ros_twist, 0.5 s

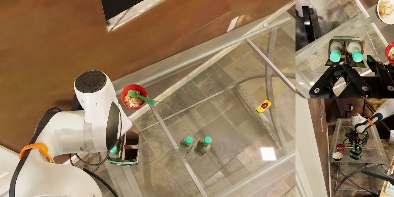R 526 24 185, -1 1 -100, 100 -2 -1, 46. Camera 266 -104 958, 45 1 -89, 2 -100 -1

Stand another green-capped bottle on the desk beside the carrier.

twist: {linear: {x: -0.001, y: 0.001, z: -0.026}, angular: {x: 0.00, y: 0.00, z: 0.00}}
gripper: {position: 0.046}
